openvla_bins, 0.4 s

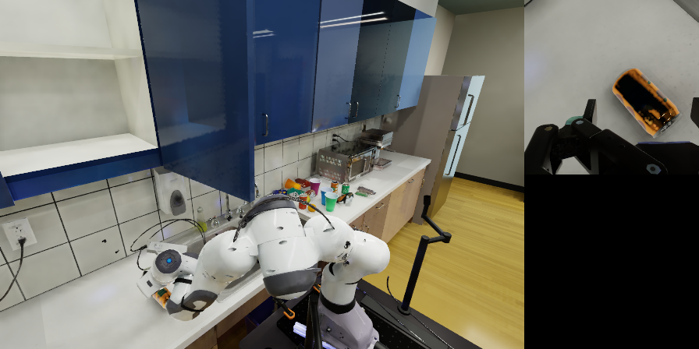R -393 420 985, -37 50 79, 93 21 30, 88. Camera 907, 0 -93 -38

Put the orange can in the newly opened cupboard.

132 140 124 143 97 73 255
